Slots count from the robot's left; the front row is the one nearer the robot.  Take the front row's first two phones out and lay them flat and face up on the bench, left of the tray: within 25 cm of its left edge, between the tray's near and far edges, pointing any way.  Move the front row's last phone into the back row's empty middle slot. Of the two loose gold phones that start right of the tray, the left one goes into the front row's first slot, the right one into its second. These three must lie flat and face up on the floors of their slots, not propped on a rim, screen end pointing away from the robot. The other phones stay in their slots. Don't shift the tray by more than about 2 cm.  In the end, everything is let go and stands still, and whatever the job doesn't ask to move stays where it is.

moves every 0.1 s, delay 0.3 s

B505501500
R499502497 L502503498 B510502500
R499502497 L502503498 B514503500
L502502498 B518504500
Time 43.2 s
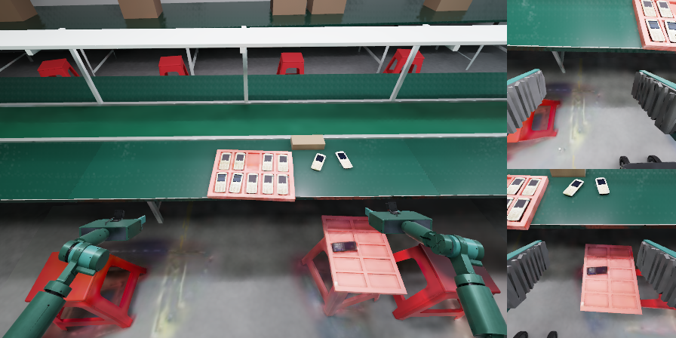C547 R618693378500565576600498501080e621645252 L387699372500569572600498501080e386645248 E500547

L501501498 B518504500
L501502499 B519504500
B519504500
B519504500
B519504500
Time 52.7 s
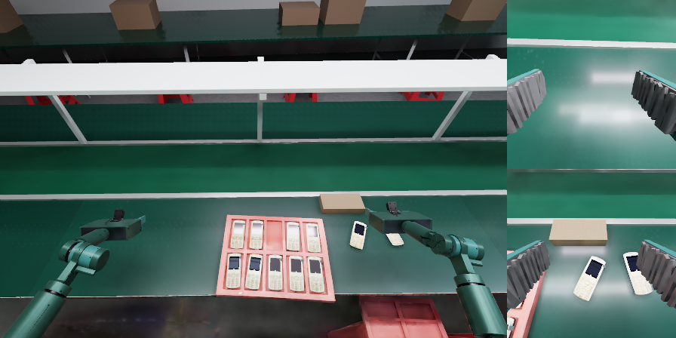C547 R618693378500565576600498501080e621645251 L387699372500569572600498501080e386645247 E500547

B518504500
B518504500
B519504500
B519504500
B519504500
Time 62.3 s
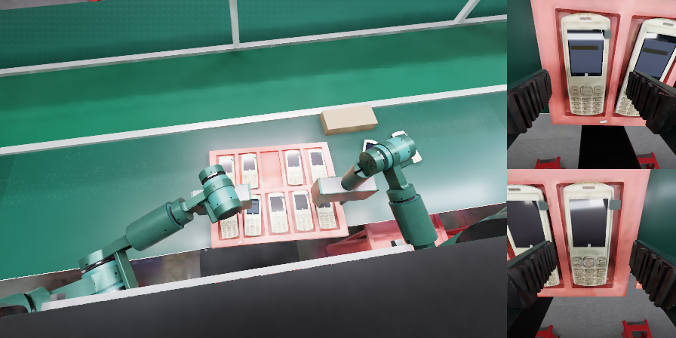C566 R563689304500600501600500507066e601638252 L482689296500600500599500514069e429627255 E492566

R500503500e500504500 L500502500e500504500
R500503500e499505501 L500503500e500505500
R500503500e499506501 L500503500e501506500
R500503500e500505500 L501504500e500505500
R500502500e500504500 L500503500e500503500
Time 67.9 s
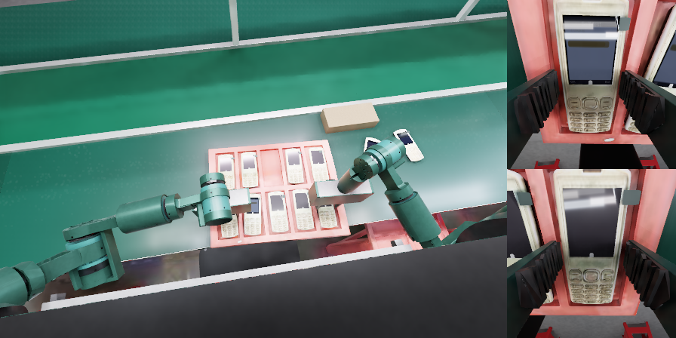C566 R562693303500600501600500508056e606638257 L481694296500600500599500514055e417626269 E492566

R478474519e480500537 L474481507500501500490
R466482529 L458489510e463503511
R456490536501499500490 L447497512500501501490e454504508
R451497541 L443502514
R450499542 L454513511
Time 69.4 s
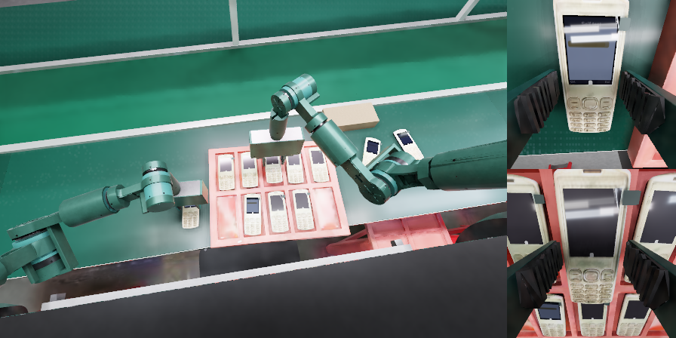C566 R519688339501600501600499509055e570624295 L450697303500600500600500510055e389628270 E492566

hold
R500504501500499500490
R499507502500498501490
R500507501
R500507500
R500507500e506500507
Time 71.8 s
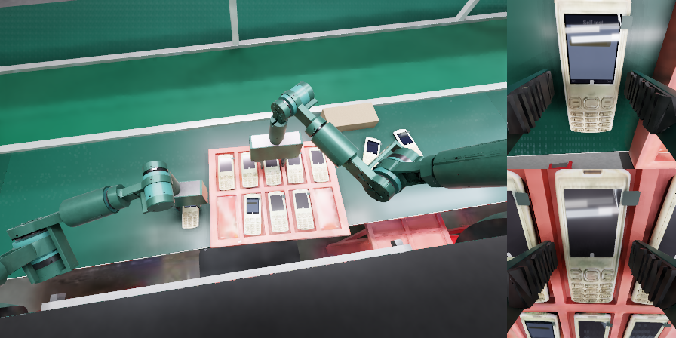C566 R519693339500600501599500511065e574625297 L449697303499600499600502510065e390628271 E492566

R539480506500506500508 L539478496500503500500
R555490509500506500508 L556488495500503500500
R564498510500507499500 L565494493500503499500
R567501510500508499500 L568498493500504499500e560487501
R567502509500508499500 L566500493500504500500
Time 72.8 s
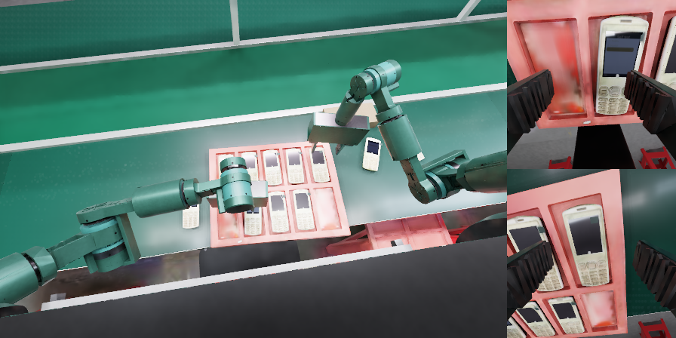C566 R569681348500600502599500487073e607632296 L498686298501600499600499501065e430617276 E492566

R564504509500507500500 L500508500
R561507508500507500500 L500502500
R543517505499505500500 Le497495509
R525526503499503499500 Le496494511
R511524501
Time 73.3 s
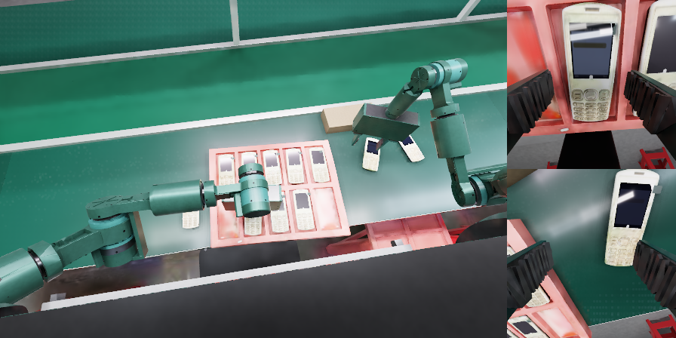C566 R604683354500600502596500474073e626631293 L502690298500600499600500501065e435612277 E492566

R503518500
R500510500
R500503500
hold
hold
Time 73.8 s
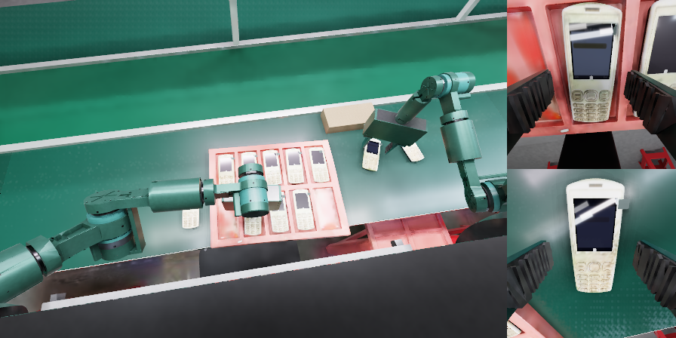C566 R611692355501600501596499471073e631631291 L501690298500600499600500501065e435611279 E492566

hold
hold
R501504498501500501500 L501504501501501500500
R502507496 L502508501
R502509497 L501509501
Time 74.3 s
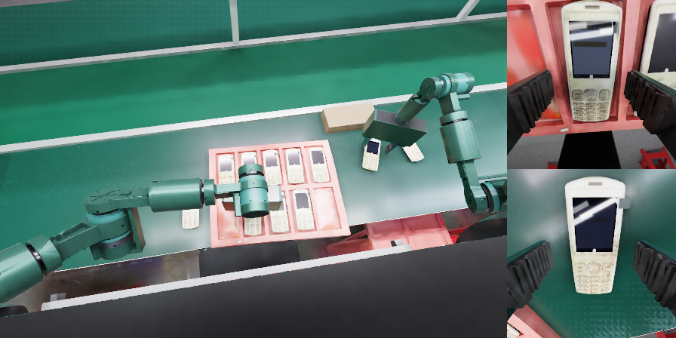C566 R611693355501600501596499471073e631631290 L501690298500600499600500501065e435611279 E492566

R501510499 L499509500
R500509500 L500507499e499497506
R499507500 L500506500e499495508
R500504500500500500473 L500503502501500500481
R500501500500500500473 L500501500500500500481
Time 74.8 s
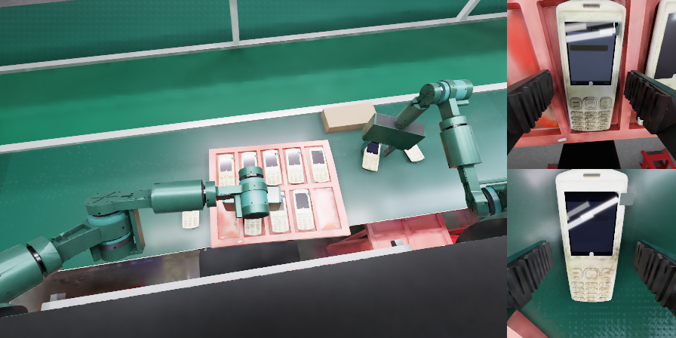C566 R611697354500600502596500471073e631632288 L502694297500600500600500500065e435611279 E492566

R500501500500500500483 L501500501500501500490
R500501500500500500491 L500500501500500500492
R500500500500500500491 L500501500500500500492
R500500500500500500491 L500501500500500500492
R500493500 L500494500
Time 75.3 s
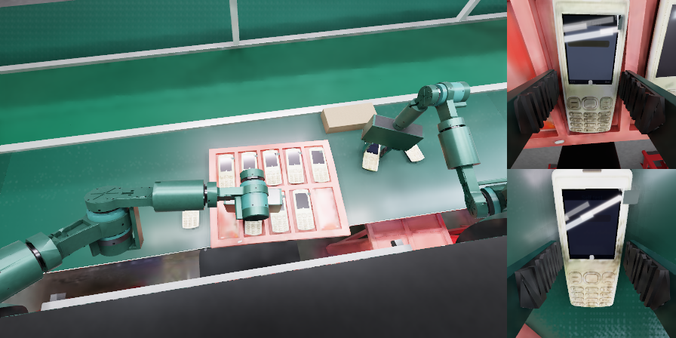C566 R611698354500600502596500471056e631632288 L502695297500600500600500500055e435610280 E492566

R500486500 L500487500
R498472499500499500490 L496479501
R497460498 L492473501
R483465493500497500490 L474481503500499500490
R469474487500496500490 L459489504e457507518
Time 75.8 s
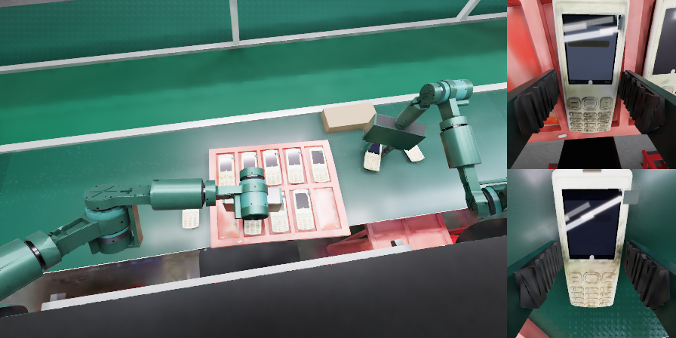C566 R611692353501600501596500472056e631632288 L501690297500600500600500500055e431610283 E492566

R453486480500496500490 L446496505500498500490e446511515
R442495476500495500490 L438500505500498500490
R438499473500494501490 L435502505500498501490
R438500474500495501490 L436501505500498501490
R438500473500495500490 L436501504500497500490
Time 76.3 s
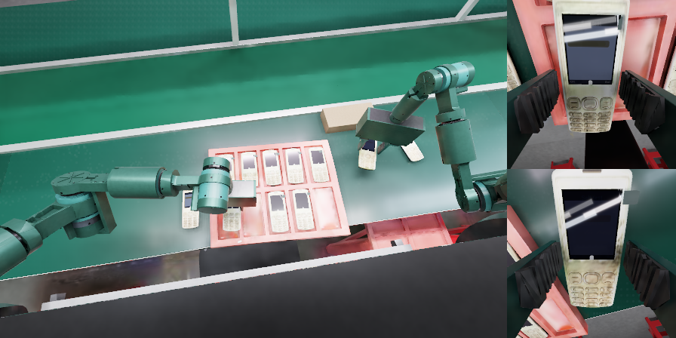C566 R592680345501600501598499478056e623633290 L479683299501600500600499502055e410613288 E492566

R438500473500494500490 L435502504e440509485
R438500473500495501490 L438502504500498500490e445507481
R438499474500495501490 L440503504
R438499474500494500490 L454513502500498501490
R437499473500495500490 L466523502
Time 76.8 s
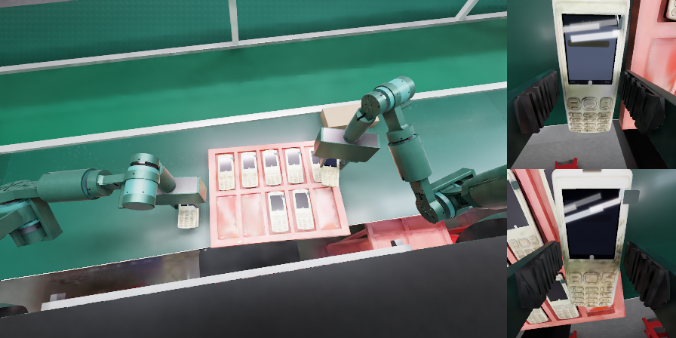C566 R559680329500600501599500488056e602635286 L445683301501600500600499506055e380617284 E492566

R437499473500495501490 L482528500
R438499473500494501490 L492529500
R438499473500495500490 L498520500
R438499473501495500490 L499511500e502506492
R438499473500494501490e462481502 L500505500e501505494
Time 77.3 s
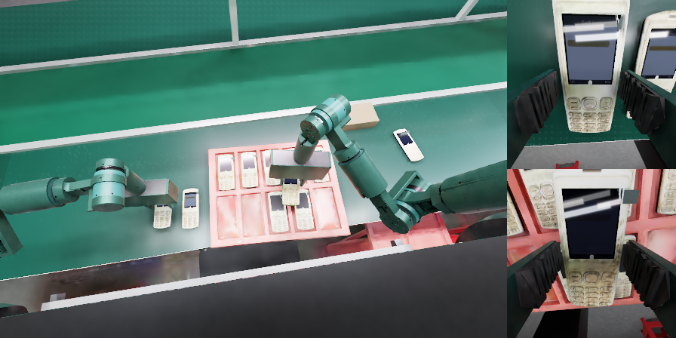C566 R526680315500600501600500498056e579631281 L429695302500600500600500509055e364618277 E492566

R438499474500495500490e463477507 L501502499
R442501476500495500490
R446502477500495501490
R463509484
R480516494e490481528
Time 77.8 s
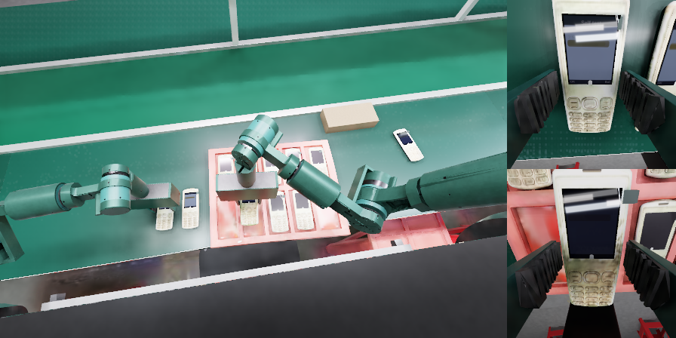C566 R493680300500600501600500508056e559621281 L429697302500600500600500508055e365620275 E492566

R491517497e496489518
R498516502
R500509501
hold
hold
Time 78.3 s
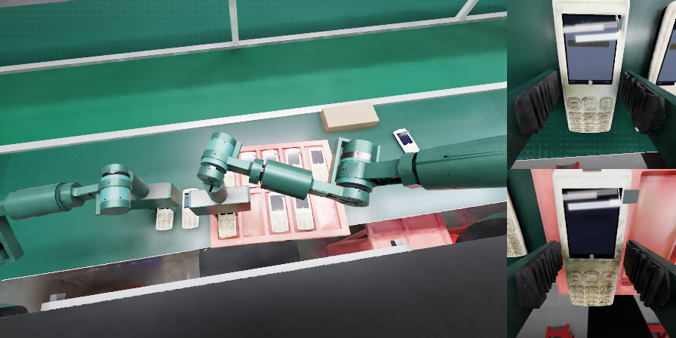C566 R481688295499600501600501510056e551613289 L429697302500600500600500508055e365620275 E492566

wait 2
R499503500500499499490
R498506500
R499507500
R500507500
R500506500
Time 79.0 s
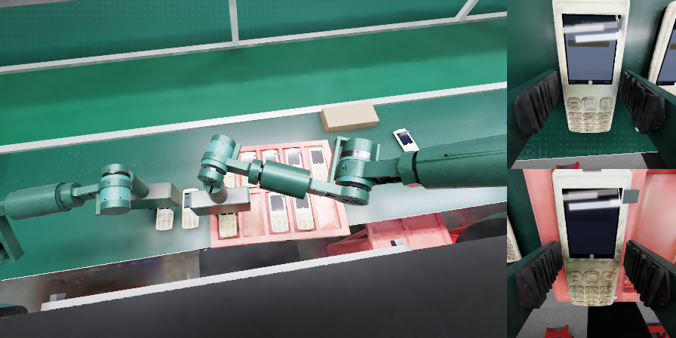C566 R482690296500600501599499511056e551612290 L429697302500600500600500508055e365620275 E492566

R500506500e499496506
R500505500e499496507
R500504501
R500503501
hold
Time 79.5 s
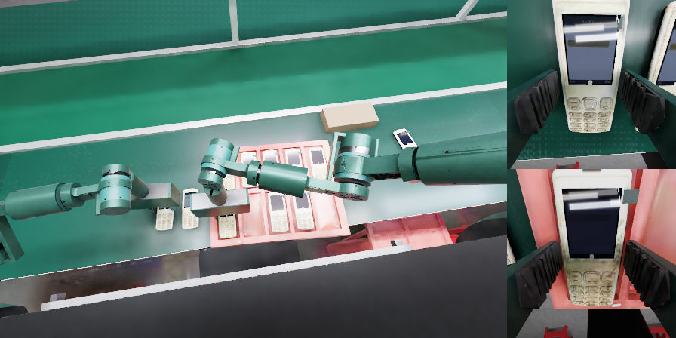C566 R481693295500600501599500511056e550611291 L429697302500600500600500508055e365620275 E492566

hold
hold
R500500500500500500514 L500500500500499500514
R500500500500500500510 L500500500500499500510
hold
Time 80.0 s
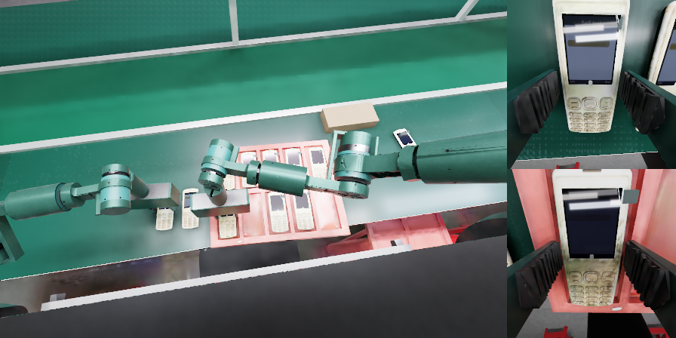C566 R481694295500600501599500511056e550611292 L429697302500600500600500508055e365620275 E492566

hold
hold
hold
hold
R500493500 L500493500
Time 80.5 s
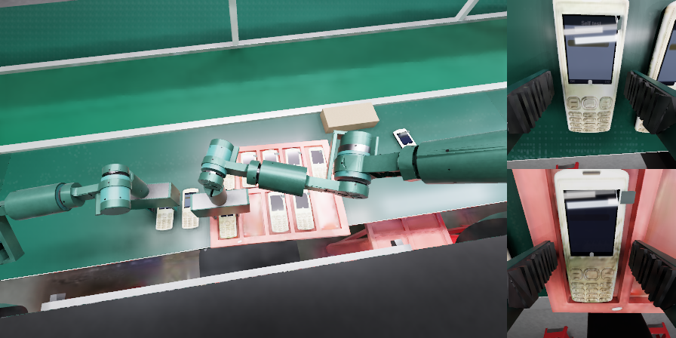C566 R481694295500600501599500511066e551611292 L429697302500600500600500508065e365619275 E492566

R500486500 L500486500
R509478503500499500500 L497470499
R518472507 L493456499
R536481516500499499507 L487454499500500500515
R551491522500498500507 L482455498500500500515
R559497525500498500500 L486468498500500500507e493498499
R563502525500498499500e558515526 L491482499e498503496
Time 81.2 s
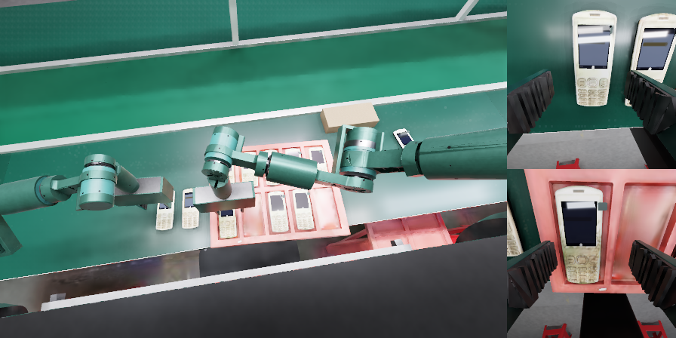C566 R489682299499600501599500512070e560614298 L426680301500600500600500508073e363617277 E492566

R563503526500498499500 L496493498
R563502526500498500500
R563501526500498500500
R563501526
R563502526501499499500e559499506
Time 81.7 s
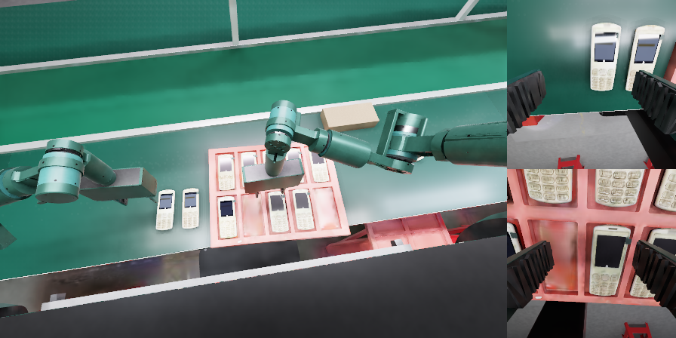C566 R521681313500600501599500516072e589621310 L422670300500600501600500509080e360615278 E492566

R562502525501498499500e559496503
R563501525500498499500 Le504506495
R563501526 Le504507494
R563501526500499500500
R563501525500498500500
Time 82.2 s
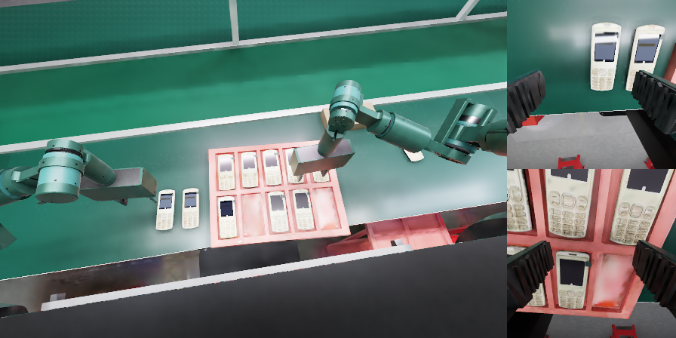C566 R555681327500600502598499521072e621617315 L421670300499600500600501508080e360615278 E492566

R564500525500498499500
R564500525e550472491
R563501525500499500500e546471489
R563501524500498500500
R563500525 Le504506495
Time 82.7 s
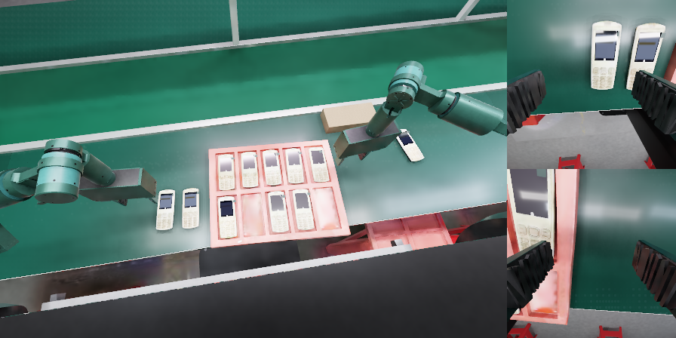C566 R588681341500600502597499524072e651603315 L422670300500600500600500508080e360616277 E492566

R562500525500499499500 Le504506495
R563500524500498499500
R562500524
R559504523500499500500
R556507522500498500500
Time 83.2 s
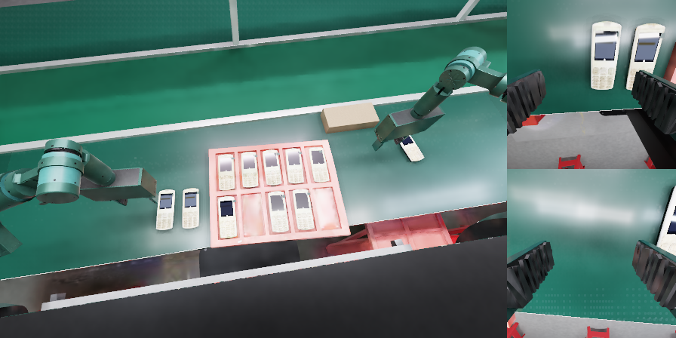C566 R621681355500600502596499529072e670587311 L422670300500600500600500508080e361617276 E492566

R538517514e500509495
R522526508e494523495
R509525502 Le504505495
R501519500 Le504506495
R499510499
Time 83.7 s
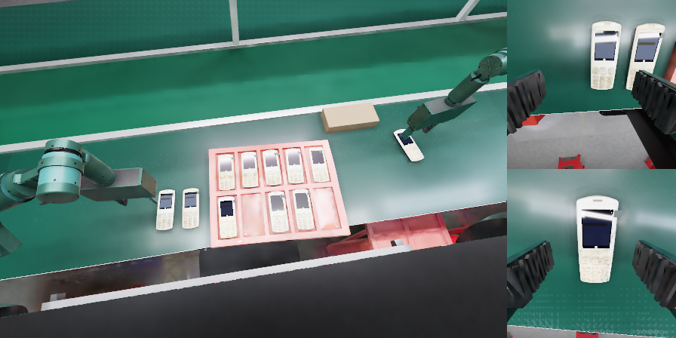C566 R645688365500600502595499531072e674581309 L422670300500600500600500508080e362618275 E492566

R499502500
hold
hold
hold
hold
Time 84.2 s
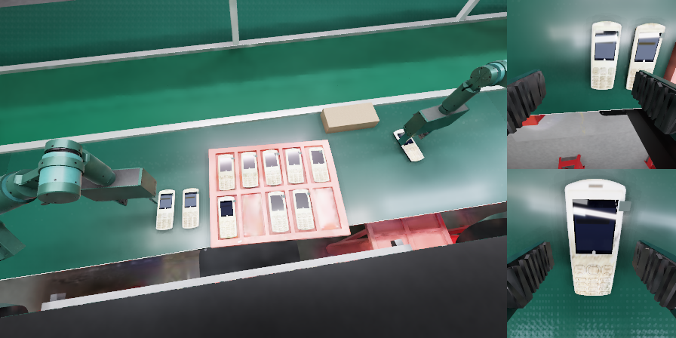C566 R646693365500600501595499531072e672587308 L422670300500600500600500508080e362619274 E492566

hold
R502504498
R504508496499501500500
R502509497
R500510499
R500508500
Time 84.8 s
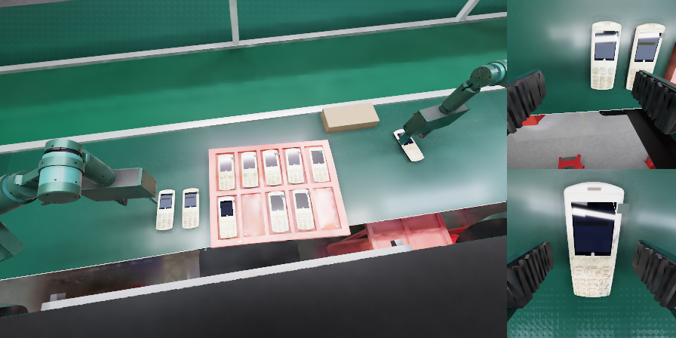C566 R647694365500600501595499530072e672587308 L422670300500600500600500508080e363619274 E492566

R500506500
R499504500500500500474
R499502500500500500474
R500500500500500500483
R500500500500500500491
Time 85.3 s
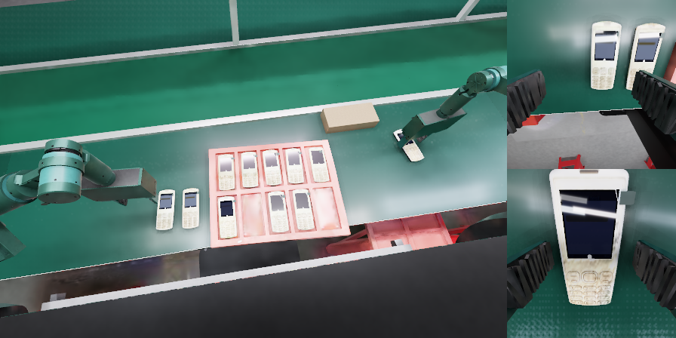C566 R647698364500600501595499530063e671590307 L422670300500600500600500508080e363619274 E492566

R500501500500500500491
R500500500500500500492
R500492500
R500486500
R499472499
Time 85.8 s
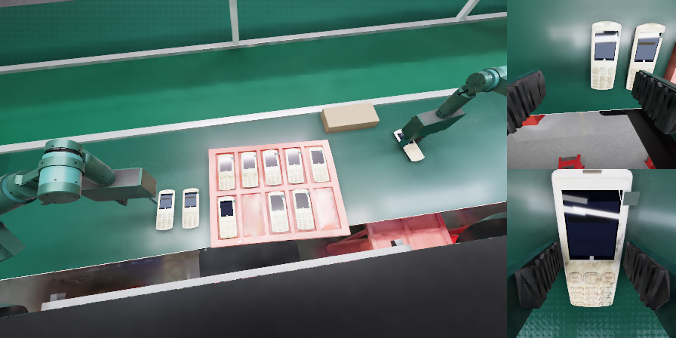C566 R647698364500600501595500530056e672588308 L422670300500600500600500508080e363619274 E492566

R497460498500501500490
R483466492
R469475486500501499490
R454487479500502499490
R444497474500502500490
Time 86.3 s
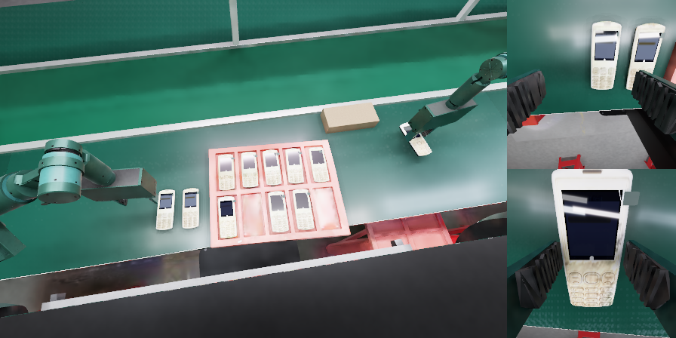C566 R643682364500600502596499529056e675582309 L422670300500600500600500508080e363619274 E492566

R438499473501501501490
R438500474501501500490
R437500474500502500490e468548502
R436500474e461549502
R436501472500502501490
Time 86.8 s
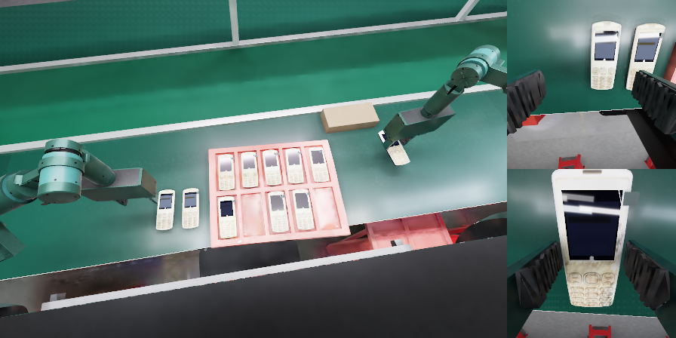C566 R614680349501600501597498524056e668590310 L422670300500600500600500508080e363619274 E492566

R436500473
R436499473500501501490
R436500473500502501490
R436500473
R436499472500502501490
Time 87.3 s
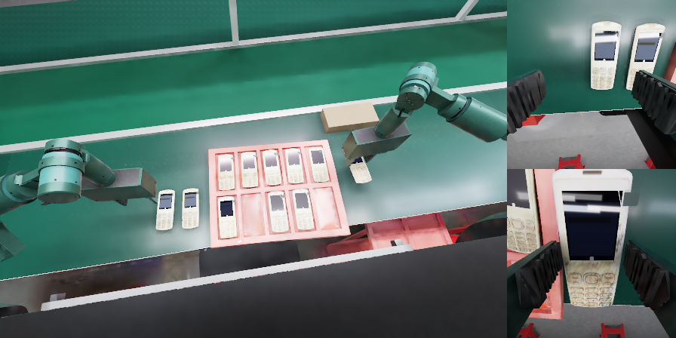C566 R580680333501600501598499520056e644612311 L422670300500600500600500508080e363619274 E492566

R436499472
R436499472500502500490
R436499472
R437499472500502501490
R436499472e437505475
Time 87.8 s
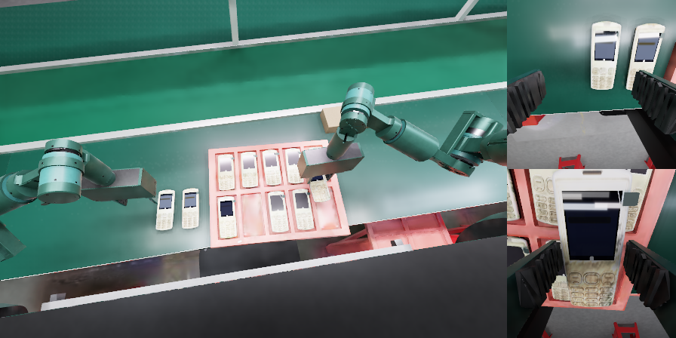C566 R546680318501600501599499515056e611624308 L422670300500600500600500508080e363619274 E492566

R436499472500502500490e437501473
R441501472
R444503474500501501490
R461510483
R477516490
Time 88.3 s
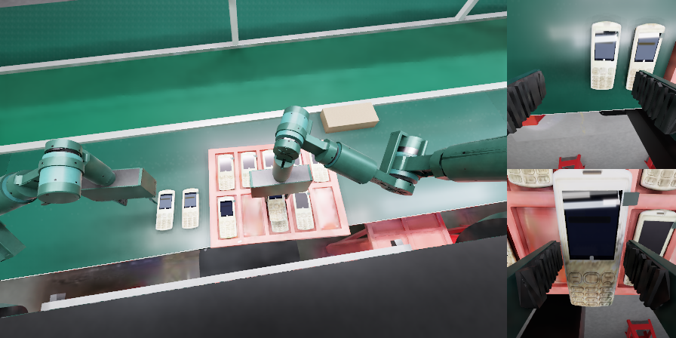C566 R514680303501600501599499512056e581626298 L422670300500600500600500508080e362619274 E492566

R491518496
R498516498
R500509499
R500503500
hold
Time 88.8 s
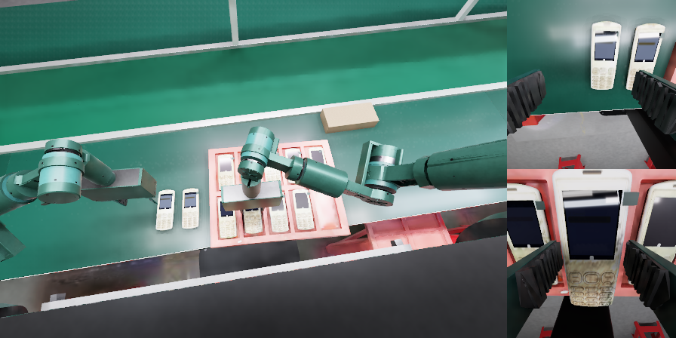C566 R502688298500600501599500510056e569624292 L422670300500600500600500508080e362619274 E492566

hold
hold
R499503500
R499506500
R500508500
R500508500
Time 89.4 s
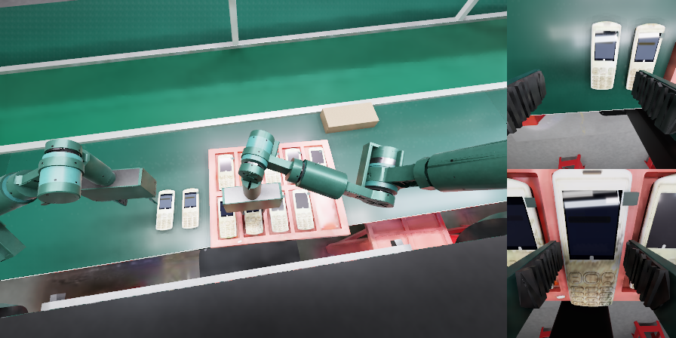C566 R502689298500600501599500510056e570625291 L422670300500600500600500508080e362619274 E492566

R500507500
R500506500e502499506
R500506500e502498508
R500505500
R500502500
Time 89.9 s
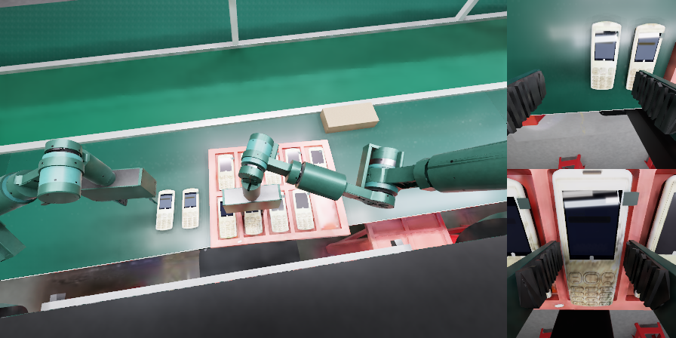C566 R502693297500600501599500511056e570625291 L422670300500600500600500508080e362619274 E492566

hold
hold
hold
R500501500500501500514
R500501500500500500510
hold
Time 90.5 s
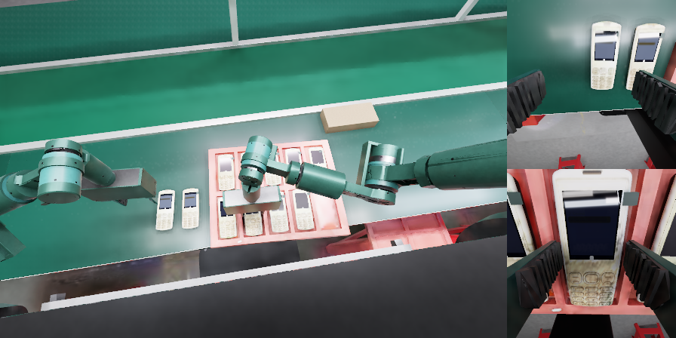C566 R502694298500600501599500511056e570624292 L422670300500600500600500508080e362619274 E492566

hold
hold
hold
hold
R500493500
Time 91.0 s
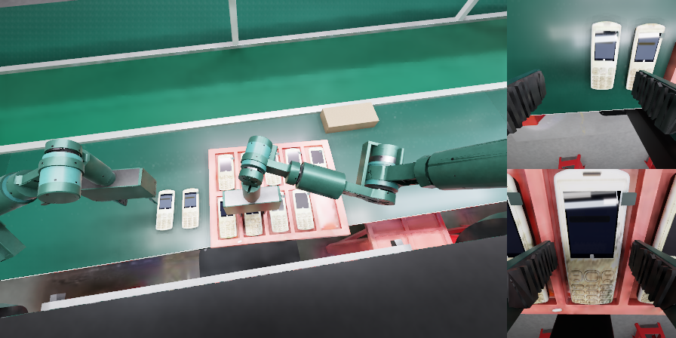C566 R502694298500600501599500511066e570624293 L422670300500600500600500508080e362619274 E492566

R501486500
R502470503
R503456505
R506453511500501500515
R509454515499500500515
R507469512500500500507
R505482508
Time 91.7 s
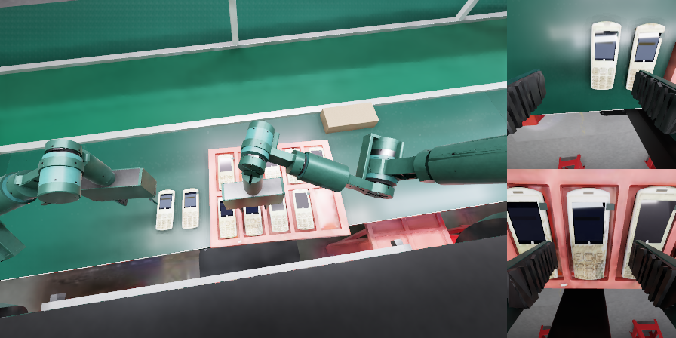C566 R503677300501600501599499511073e569622297 L422670300500600500600500508080e362619274 E492566

R503492503e502496509
Re502498506
hold
hold
hold
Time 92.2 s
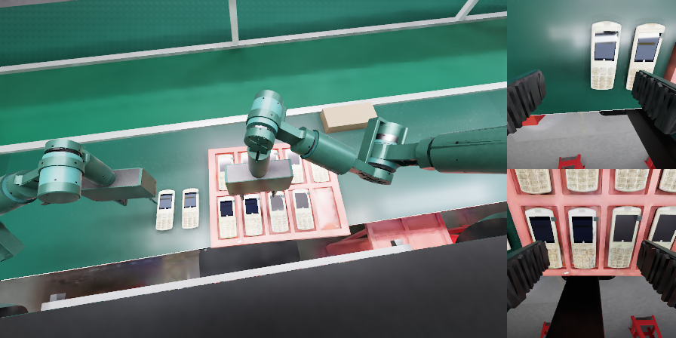C566 R506667303500600501599500510080e569619302 L422670300500600500600500508080e362619274 E492566

hold
hold
hold
hold
hold
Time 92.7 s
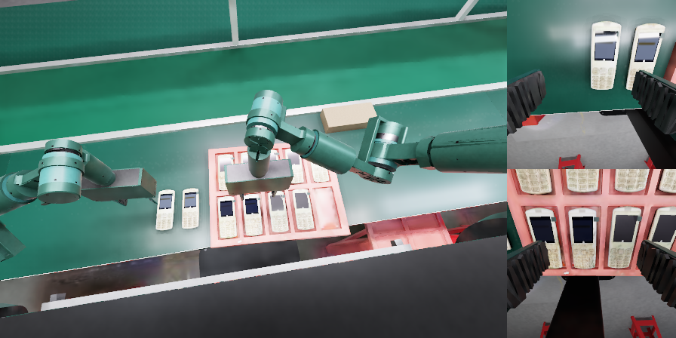C566 R506667303500600501599500510080e569619303 L422670300500600500600500508080e362619274 E492566

hold
hold
hold
hold
hold
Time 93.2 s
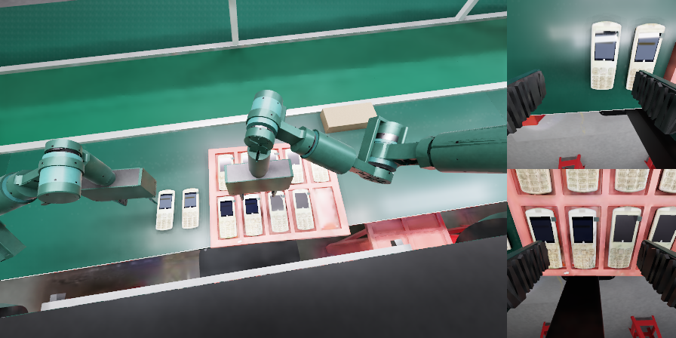C566 R506667303500600501599500510080e569619303 L422670300500600500600500508080e362619274 E492566

done
